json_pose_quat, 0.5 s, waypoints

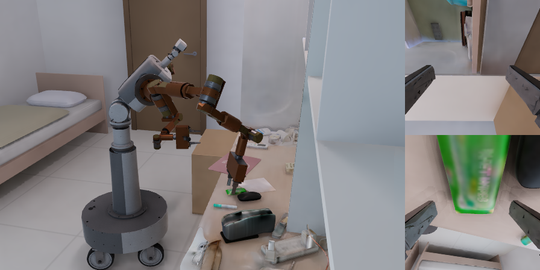R 574 -591 33, -20 -1 -98, 7 -100 0, 75. L 494 187 1, 99 -11 1, 0 -1 -100, 72. Base. Camera 274 -2119 861, 10 93 -34, 99 -11 0
{"right": {"position": [0.574, -0.591, 0.033], "rotation": [0.002, 0.994, 0.037, -0.101], "gripper": 0.075}, "left": {"position": [0.494, 0.187, 0.001], "rotation": [0.473, -0.473, 0.523, -0.528], "gripper": 0.072}, "base": [0.000, 0.000, 0.000]}

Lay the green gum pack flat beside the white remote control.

{"right": {"position": [0.575, -0.594, 0.014], "rotation": [0.006, 0.994, 0.038, -0.104], "gripper": 0.058}, "left": {"position": [0.494, 0.186, 0.001]}}
